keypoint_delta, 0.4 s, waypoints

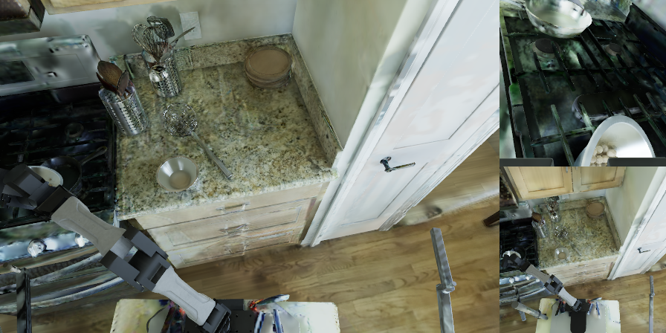R -631 813 399, -87 39 29, 18 -30 94, 5. Camera 966, 0 86 52, 100 0 0

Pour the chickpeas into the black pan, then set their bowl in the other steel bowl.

R485501510485469471482482464
